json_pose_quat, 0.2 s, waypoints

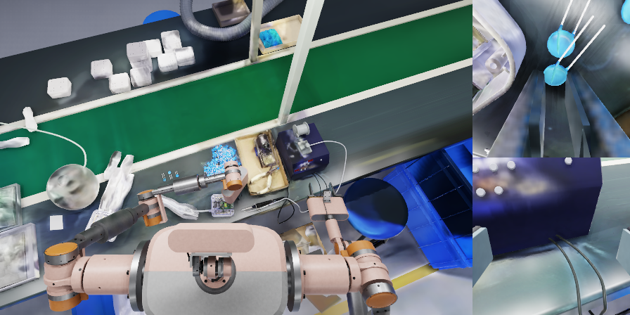R 372 -408 99, 94 2 -35, 2 -100 0, 78. L 357 -60 14, -7 -10 -99, 83 -55 0, 12. Camera -49 -40 1269, 43 -1 -90, 0 -100 1
{"right": {"position": [0.372, -0.408, 0.099], "rotation": [0.004, -0.822, -0.008, -0.570], "gripper": 0.078}, "left": {"position": [0.357, -0.060, 0.014], "rotation": [0.030, 0.880, 0.472, -0.054], "gripper": 0.012}}

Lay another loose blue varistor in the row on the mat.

{"left": {"position": [0.357, -0.058, 0.031], "gripper": 0.007}}
